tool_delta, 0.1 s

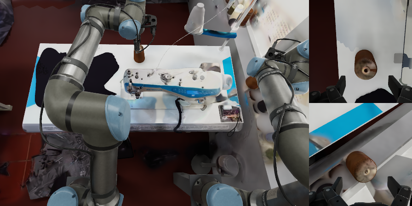R 631 811 439, 14 97 21, 47 -26 84, 87. L -50 820 601, 0 100 0, 2 0 -100, 81. Camera 962, 5 95 31, 100 -5 0

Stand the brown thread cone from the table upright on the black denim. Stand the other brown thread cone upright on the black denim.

R500500500500500500500 L507500500500500500501
